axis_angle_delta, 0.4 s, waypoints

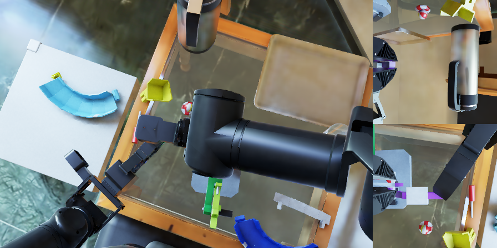R 296 34 161, 0 6 -100, 99 15 1, 15. L 289 122 150, 90 -44 -1, 0 -1 100, 10. Camera 172 16 1086, 18 6 -98, 31 -95 0

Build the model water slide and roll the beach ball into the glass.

right position: 0.4 0.1 0.0; rotation: 0.51 -0.23 -0.83 0.1; gripper: 0.0
left position: 0.0 0.0 0.0; rotation: 0.06 -0.46 0.89 0.1; gripper: 0.0
